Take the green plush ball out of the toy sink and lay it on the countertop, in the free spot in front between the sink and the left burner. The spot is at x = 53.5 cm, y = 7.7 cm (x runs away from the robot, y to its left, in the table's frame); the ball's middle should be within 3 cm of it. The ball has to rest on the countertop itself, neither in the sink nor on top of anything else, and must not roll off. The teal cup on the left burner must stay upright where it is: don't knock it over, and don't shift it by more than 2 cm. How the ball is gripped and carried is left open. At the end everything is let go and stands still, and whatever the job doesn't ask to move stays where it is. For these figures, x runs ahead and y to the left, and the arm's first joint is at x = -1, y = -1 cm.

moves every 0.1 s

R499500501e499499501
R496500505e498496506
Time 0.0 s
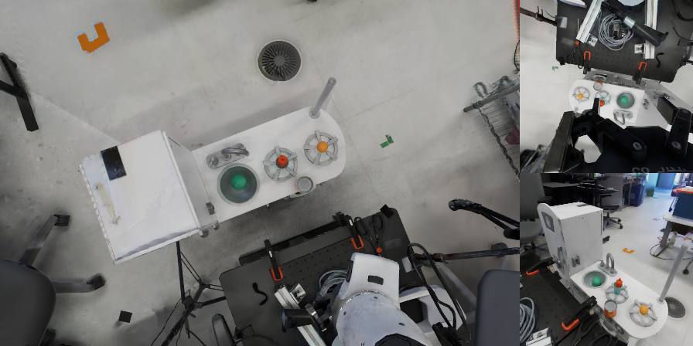C585 R540673212506600501415505447086e587604103

R492501511500501500500e495492513
R486501520500502501500e492486522
R479502530500504501500e488480533
R472503539500505502500e483475545
R465507546499506502500e479472556
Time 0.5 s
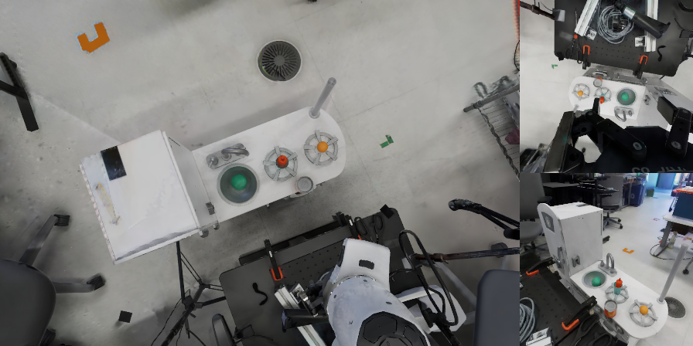C585 R536675219505600502414505449086e584600110

R460512553499507502500e474471565
R455518558498508502500e469473574
R450525563498509503500e464476582
R446532567497510503500e460482589
R443541570497511503500e456489595
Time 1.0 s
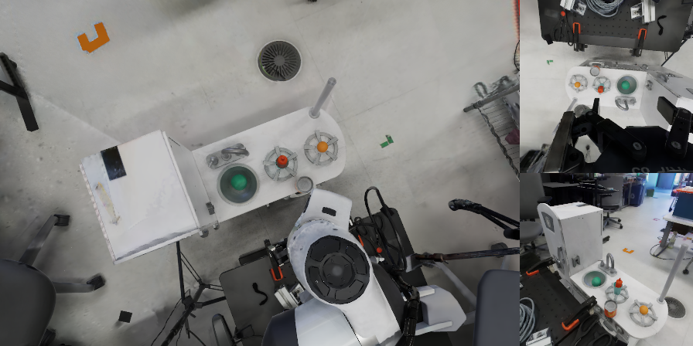C585 R522683238503600502410503456086e575592133

R441551572497512502500e452497599
R440562573498512502500e448507600
R440572572498512502500e445518600
R441582569498513502500e443529598
R443591564498513502500e443540595
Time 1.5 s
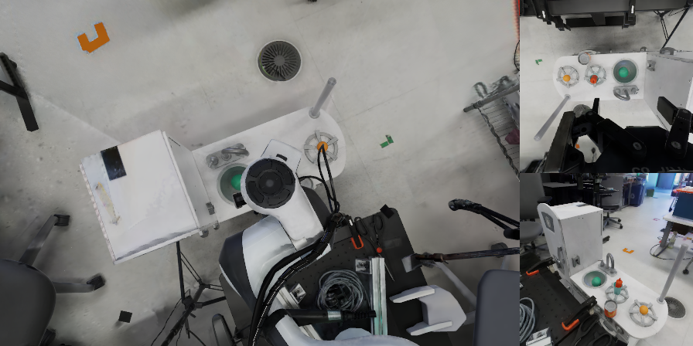C585 R503708261501600500405501468086e558595165

R445599559498514502500e443550590
R448606553499514501500e444560584
R452612547500513501500e445568577
R457616540500513500500e448575568
R463618532501513500500e451581559
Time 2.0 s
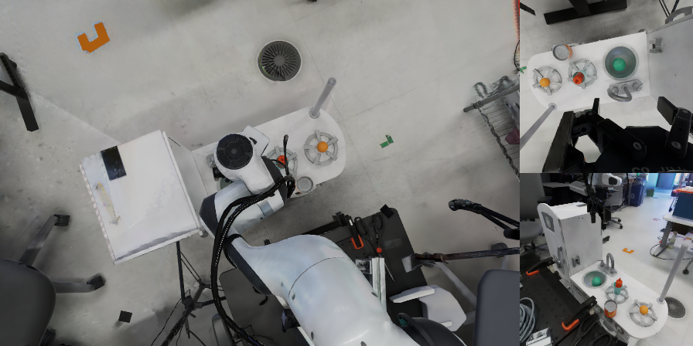C585 R488748275500600498402499482086e541615193

R469618525501513500500e456584550
R474616518502512500500e460585541
R479611512502511500500e465585533
R484606507502511500500e470583525
R488598503502510500500e475579518
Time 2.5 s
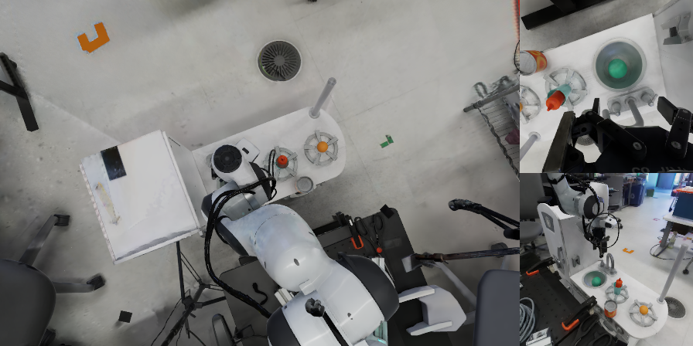C585 R482790275500600497400500494086e529643208

R491589500503509500500e479574512
R494579499503508500500e483567507
R496567498503507500500e486558503
R497555499503506500500e489549500
R497541501503505500500e491538498
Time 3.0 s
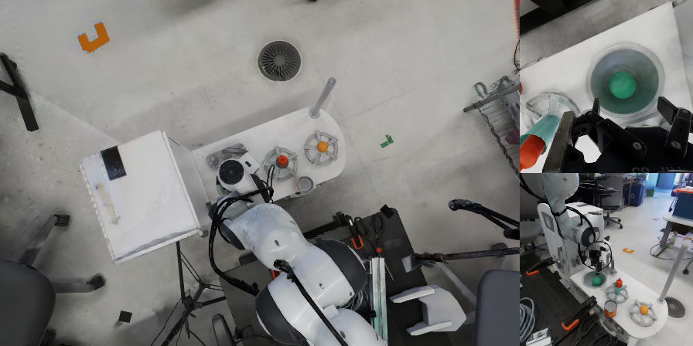C585 R482818270500600497400500501086e524663211

R496526504503504500500e493527497
R495513507503504500500e494516497
R495504509503503500500
R496500509503502500500
R497499508502502500500
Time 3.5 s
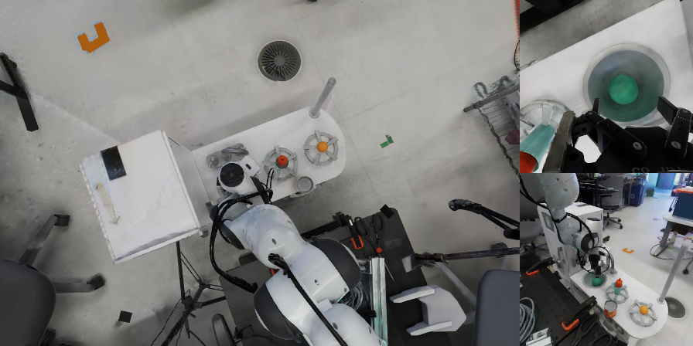C585 R482823270500600498400500503086e523669211

R498500507
R498500506
R499501505
R499501502
hold
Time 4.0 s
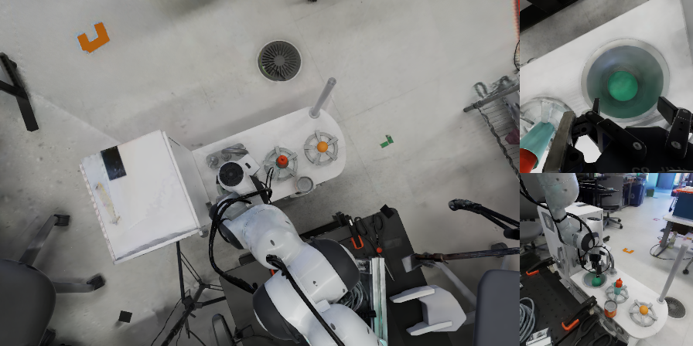C585 R481823272500600499400500505086e523669211

hold
hold
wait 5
R499512501500500500492
R499523502500500500492
R499538502500500500495
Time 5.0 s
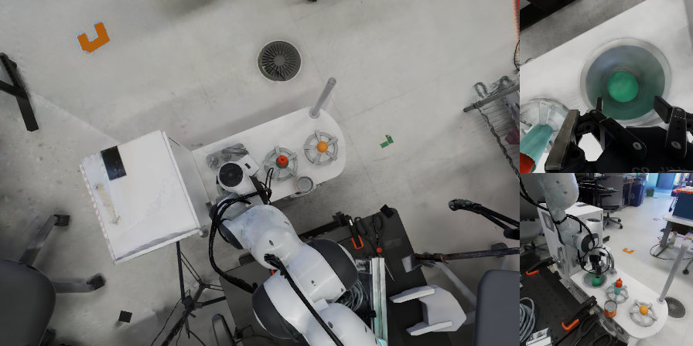C585 R481825272500600500400500505078e523672211

R499548502
R499541503
R498539504
R497536505
R497531506
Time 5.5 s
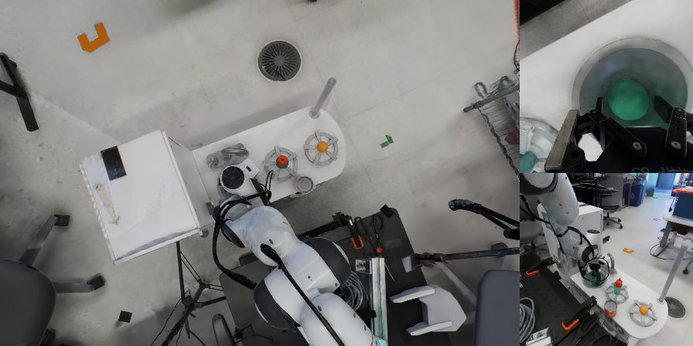C585 R482840271500600500400500504078e523686210

R498528505
R498521504
R499515504
R500509503499501499460
R501504503498501499460
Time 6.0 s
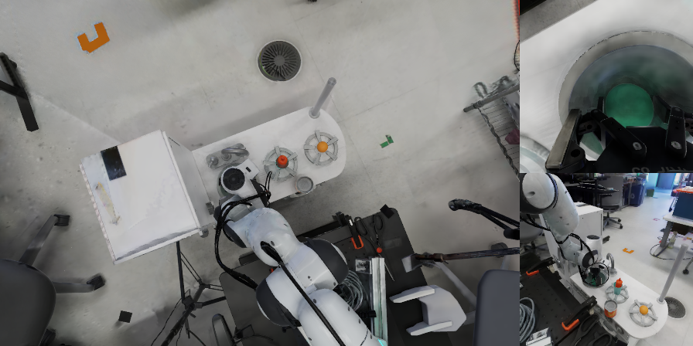C585 R480846273499600502400499504071e524694208

R502502501498500498460
R504503498497500498460
R507505495497500498460
R506504496497500498460
R506492496498500498460
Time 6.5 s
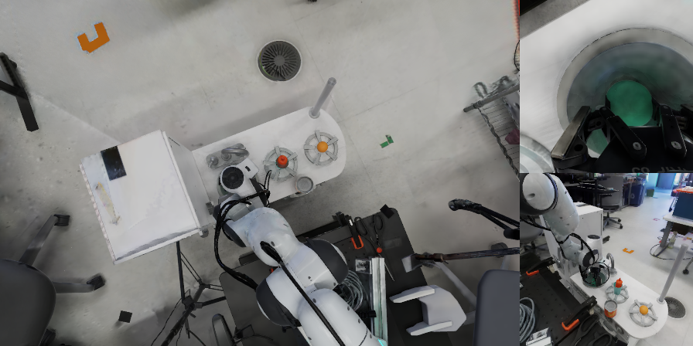C585 R480846273499600501400499504056e524694208

R505480496498500499460
R507462494
R509445491
R517430488
R524421485
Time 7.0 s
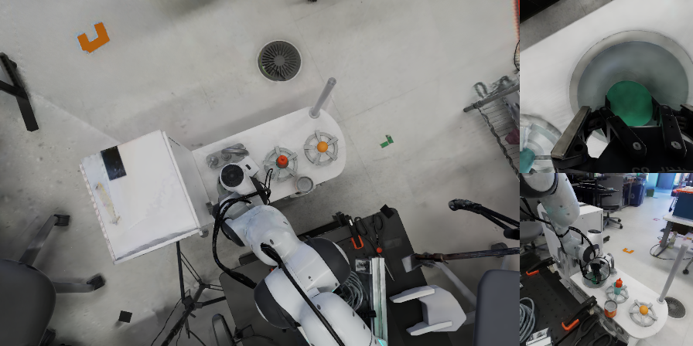C585 R482837273500600500400500505056e523685210

R523436483
R519454482
R513471483
R507482485
R504487489501497501490
